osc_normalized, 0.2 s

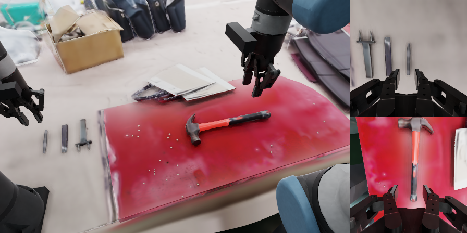R 298 -196 162, 0 0 -100, 96 28 0, 45. L 249 414 82, 0 0 -100, -33 94 0, 28. Camera -174 -13 534, 69 3 -72, 3 -100 -2

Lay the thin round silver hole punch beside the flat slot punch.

[0.000, 0.000, 0.000, 0.000, 0.000, 0.000, -0.07, -0.001, 0.000, 0.069, 0.000, 0.000, 0.000, 0.34]
